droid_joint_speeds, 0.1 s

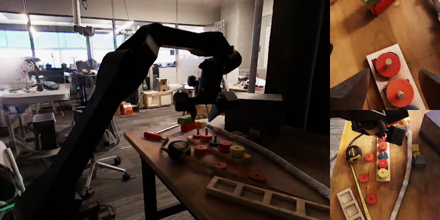R joints 9 128 125 -70 -24 -51, 476 149 79, 20 44 -88, 90 -44 -1, 48. Camera 26 -325 249, 54 82 -21, 83 -55 -2

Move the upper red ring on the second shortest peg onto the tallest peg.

[-0.46, -0.20, -0.47, 0.13, -0.01, -0.23, 0.43]
